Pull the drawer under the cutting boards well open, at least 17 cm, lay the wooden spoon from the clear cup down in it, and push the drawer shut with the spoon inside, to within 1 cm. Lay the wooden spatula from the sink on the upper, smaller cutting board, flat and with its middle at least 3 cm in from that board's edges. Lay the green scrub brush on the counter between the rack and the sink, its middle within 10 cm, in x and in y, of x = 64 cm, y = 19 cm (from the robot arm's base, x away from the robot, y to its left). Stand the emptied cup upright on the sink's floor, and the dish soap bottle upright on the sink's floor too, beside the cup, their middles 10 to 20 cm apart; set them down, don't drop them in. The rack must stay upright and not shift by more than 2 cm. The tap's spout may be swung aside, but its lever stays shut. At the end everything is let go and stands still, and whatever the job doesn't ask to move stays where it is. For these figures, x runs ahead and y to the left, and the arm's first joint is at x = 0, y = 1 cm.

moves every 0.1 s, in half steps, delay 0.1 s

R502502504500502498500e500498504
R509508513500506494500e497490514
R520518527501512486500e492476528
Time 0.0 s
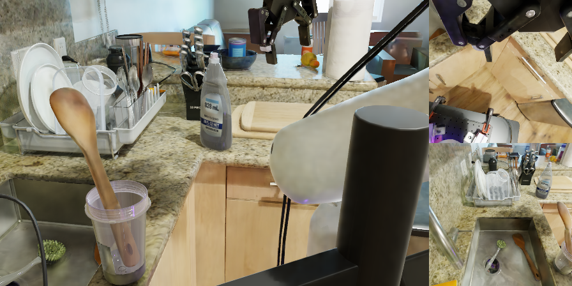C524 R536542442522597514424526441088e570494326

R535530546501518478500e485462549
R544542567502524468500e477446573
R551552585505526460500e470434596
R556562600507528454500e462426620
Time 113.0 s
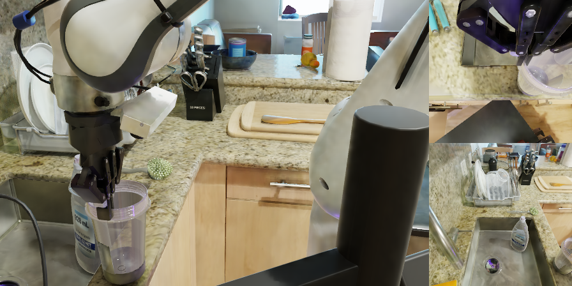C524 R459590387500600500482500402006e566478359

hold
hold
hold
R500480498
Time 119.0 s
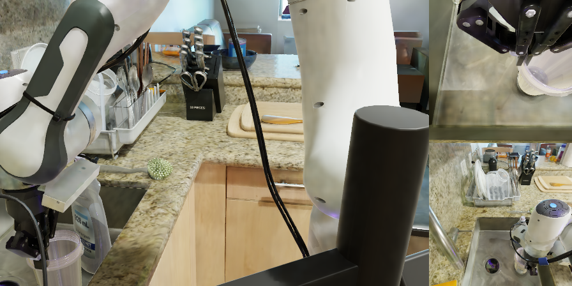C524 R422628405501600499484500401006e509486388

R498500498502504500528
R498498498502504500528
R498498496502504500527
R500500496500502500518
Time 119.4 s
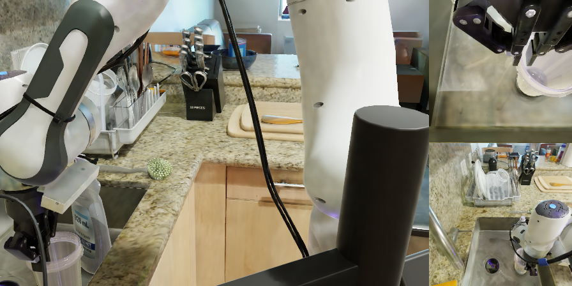C524 R421628405500600500483500401020e508486388

R502502496500502500509
R504502498
R504502498
R504502498
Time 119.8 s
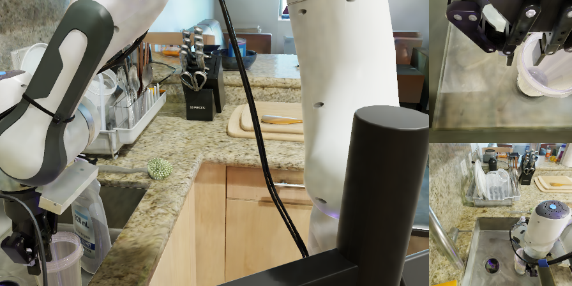C524 R421628405500600500482500402034e508486388

R504502498
R504502498
R504502498
hold
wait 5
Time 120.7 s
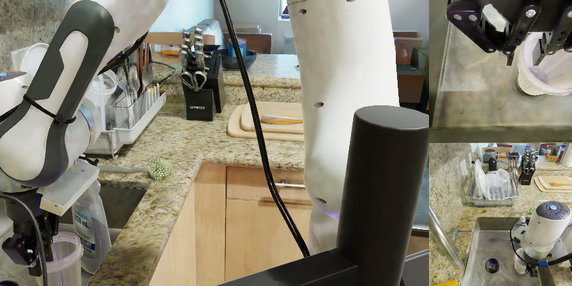C524 R421629404500600500482500402034e509486388

R500466500
R500434500
R500392500500500500540
R504358498498500498540
R506356494498498498540
R507368492496496498540
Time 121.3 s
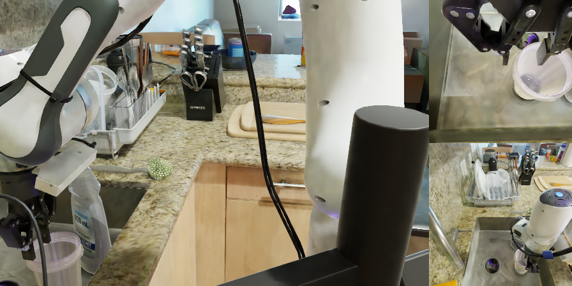C524 R420617406499600502481501402050e514483385

R509412491496496498534
R509452489494496498525
R507480490494496496517
R507494490494496496508
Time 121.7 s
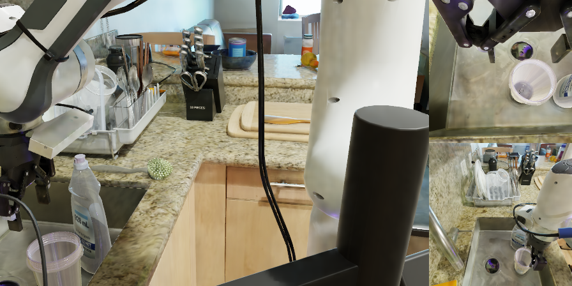C524 R421604406498600503481502402084e522479381

R507496490494496496500
R505496490494496496500
R503496492496498498500
R500494498
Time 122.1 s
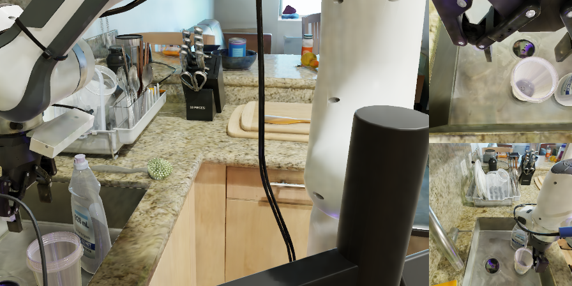C524 R422604404500600501482501402088e522479381

R498494502
R498494504
R498496502
hold
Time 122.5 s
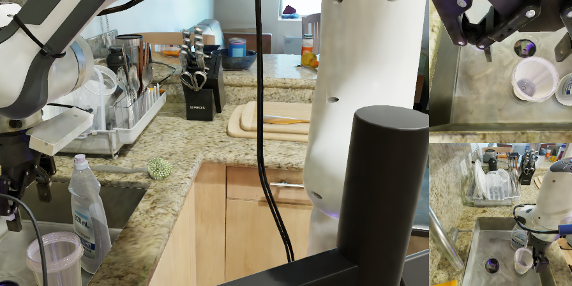C524 R421604404500600500482500402088e522479381

hold
hold
hold
hold
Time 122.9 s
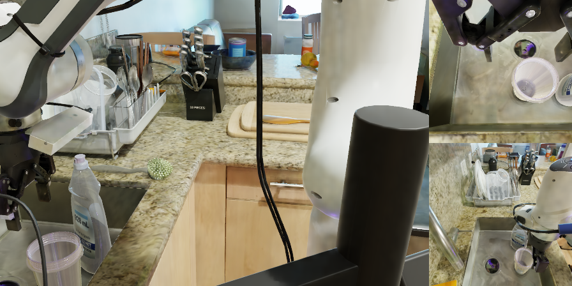C524 R421604404500600500482500402088e522479381

hold
hold
hold
hold
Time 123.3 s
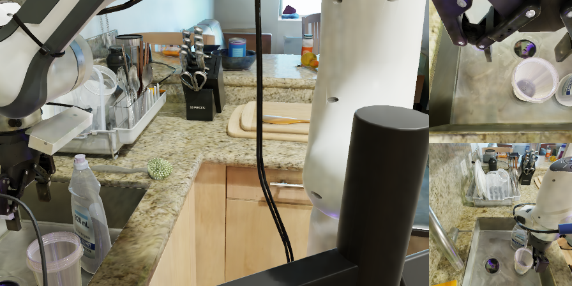C524 R421604404500600500482500402088e522479381

hold
hold
hold
hold
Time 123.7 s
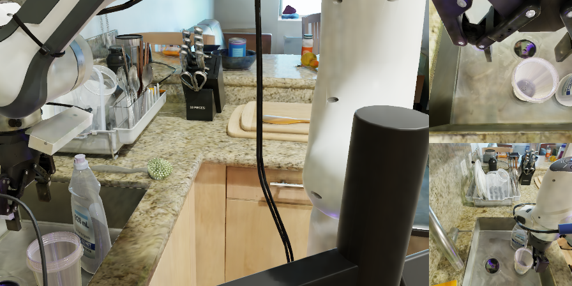C524 R421604404500600500482500402088e522479381

done
